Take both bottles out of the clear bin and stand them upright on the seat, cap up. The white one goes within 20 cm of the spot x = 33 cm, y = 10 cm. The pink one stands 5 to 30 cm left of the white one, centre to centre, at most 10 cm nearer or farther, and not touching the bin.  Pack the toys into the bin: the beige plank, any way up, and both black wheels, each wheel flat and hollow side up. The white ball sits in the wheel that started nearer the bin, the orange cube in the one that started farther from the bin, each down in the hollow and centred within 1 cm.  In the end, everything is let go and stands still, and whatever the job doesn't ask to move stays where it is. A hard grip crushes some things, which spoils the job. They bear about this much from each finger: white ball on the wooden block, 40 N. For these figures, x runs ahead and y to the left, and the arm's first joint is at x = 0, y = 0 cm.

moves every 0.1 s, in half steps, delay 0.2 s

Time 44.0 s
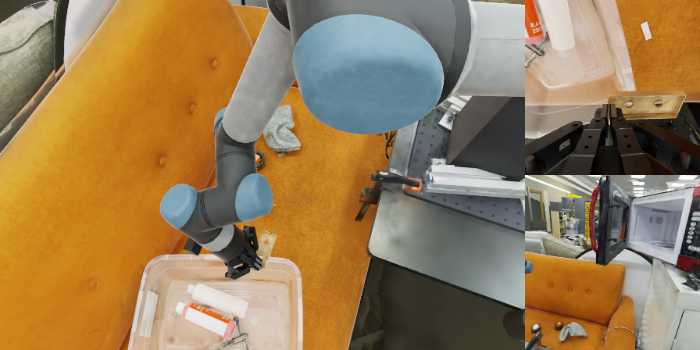C564 R498723297548586483535499594002

R497478462
R497488480
R496494488
R497496494
hold
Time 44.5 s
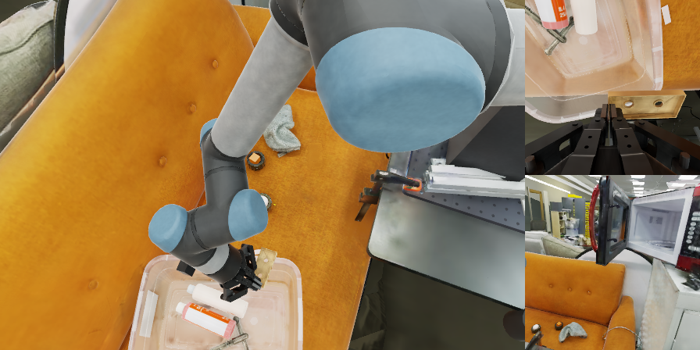C564 R498719290549585483536498593002

hold
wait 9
R499514494
R491546481
R482592460
R481644436
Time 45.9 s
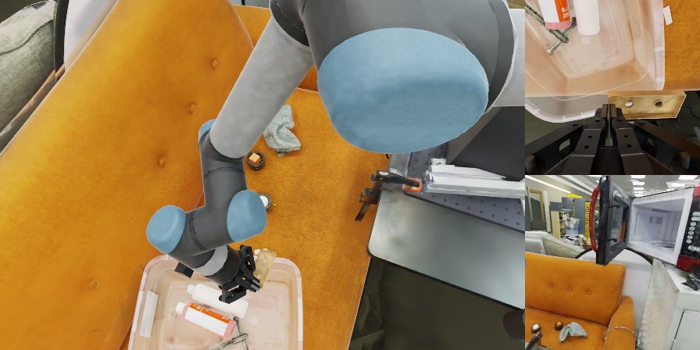C564 R497721289549586483536499593002

R487686417
R499712407
R513716407
R527698418
R532656437
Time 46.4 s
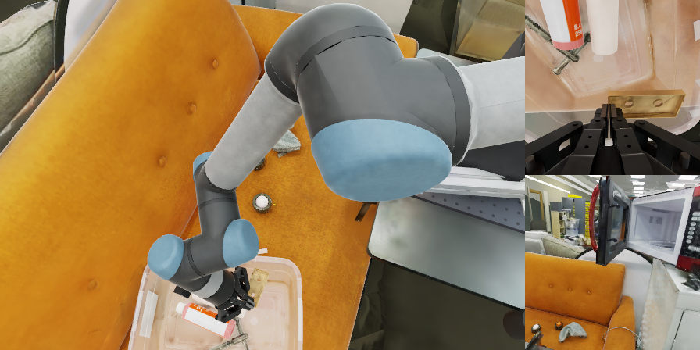C564 R494746278549586483536499593002

R528606458
R522564473
R516536484
R513520490
R511512494
